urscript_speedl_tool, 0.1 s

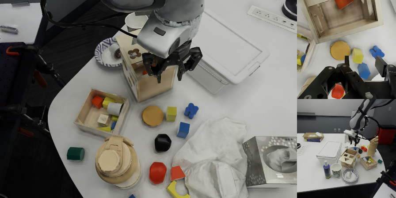R 55 436 293, 1 100 -3, 99 -1 14, 53. Camera 612, 0 89 46, 100 0 0

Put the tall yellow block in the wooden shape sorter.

speedl(in_tool([-0.063, 0.015, 0.084, 0.01, -0.03, 0.20]), a=5)
rq_move(102)
